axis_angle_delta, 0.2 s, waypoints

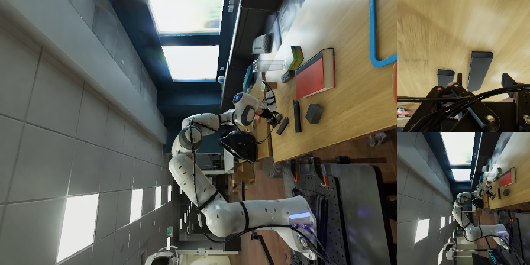R 492 367 69, -20 55 -81, -94 -35 -1, 66. Camera 193 -828 516, 18 98 4, 0 4 -100

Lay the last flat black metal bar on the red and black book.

position: -1.0 -1.5 3.4; rotation: -0.38 0.10 -0.92 10.2; gripper: 6.6
